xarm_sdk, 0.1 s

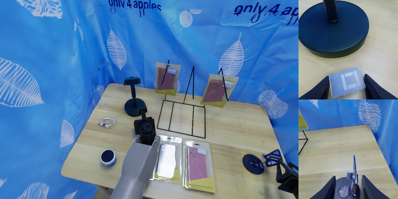R 336 -434 149, 93 -20 -32, -25 -96 -12, 36. L 609 99 13, 79 18 -58, 22 -98 0, 47. Base. Camera 159 60 708, 66 0 -75, 1 -100 0
right.set_servo_cartesian([335.8, -434.4, 148.5, -159.7, -69.9, -33.5])
right.set_gripper_position(336)
left.set_servo_cartesian([608.7, 99.2, 13.4, 180.0, -54.5, 12.8])
left.set_gripper_position(441)
base.move(0.0, 0.0, 0.0)

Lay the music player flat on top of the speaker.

right.set_servo_cartesian([335.8, -434.4, 148.5, -159.7, -70.0, -33.5])
right.set_gripper_position(341)
left.set_servo_cartesian([609.0, 99.2, 13.4, 180.0, -54.5, 12.8])
left.set_gripper_position(11)
